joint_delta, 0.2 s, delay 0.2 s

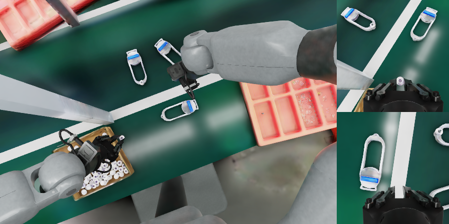R joints 56 57 -128 98 54 -15 -36, 439 -216 57, -3 9 -100, 99 17 -1, 19. L joints -46 -46 106 -127 -99 31 -21, 331 67 104, 20 -35 -92, -87 -50 0, 17. Camera 280 -111 871, 10 -2 -99, -35 -94 -2

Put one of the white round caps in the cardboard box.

R455562495341433605423493 L440597624500635507600486
